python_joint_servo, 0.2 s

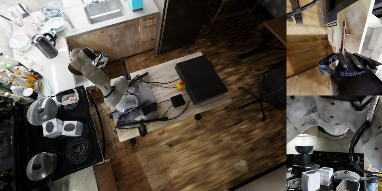R joints -47 45 -30 -122 91 129 -60, 193 -494 -136, 55 0 -83, 83 2 55, 13. Camera -43 474 1254, -13 -36 -93, -94 35 0
arm.servo_j([-0.825, 0.784, -0.522, -2.133, 1.590, 2.243, -1.046])
arm.gripper.move(0.013)

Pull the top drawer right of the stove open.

arm.servo_j([-0.800, 0.779, -0.544, -2.149, 1.557, 2.285, -1.002])
arm.gripper.move(0.000)
